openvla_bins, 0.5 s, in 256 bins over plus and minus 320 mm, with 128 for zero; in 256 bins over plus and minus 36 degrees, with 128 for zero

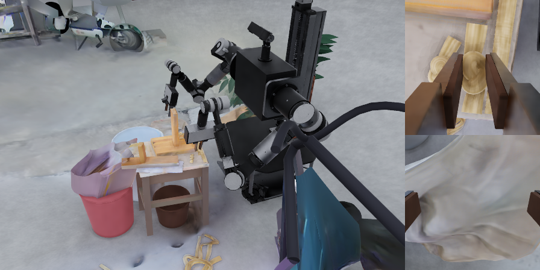R -223 -150 2299, -21 86 46, -34 -51 79, 74. L -23 64 1725, -11 62 77, 94 -19 29, 15. Camera 1529, 0 -83 -56

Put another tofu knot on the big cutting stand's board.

128 128 128 128 128 128 255 124 124 133 128 70 88 51
